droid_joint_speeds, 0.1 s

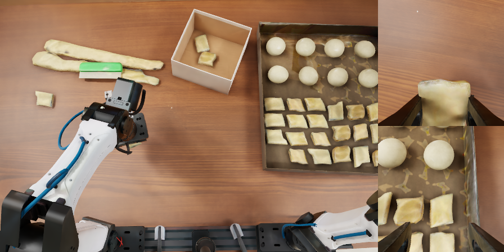R joints -53 101 69 -30 -30 -45, 315 -528 125, 64 -1 -77, -2 -100 0, 51. L joints -16 86 54 -48 -4 -28, 274 183 87, 18 2 -98, 21 -98 2, 36. Camera 38 27 919, 29 0 -96, -2 -100 -1

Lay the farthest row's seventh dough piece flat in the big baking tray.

[0.00, 0.00, 0.00, 0.00, 0.00, 0.00, 0.44, -0.39, 0.02, 0.06, -0.05, -0.02, 0.08, 0.64]
